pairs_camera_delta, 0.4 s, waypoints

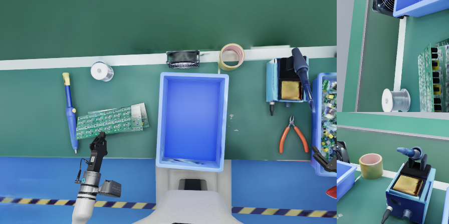R 481 104 647, -26 -75 61, 91 -40 -10, 62. L -240 83 779, 10 -88 47, 20 48 86, 2. Camera 865, -12 3 -99

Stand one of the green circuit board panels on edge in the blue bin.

L: position x=+0 y=-24 z=-37 rotation rx=-16.6 ry=+19.1 rz=+3.9 grip=-2
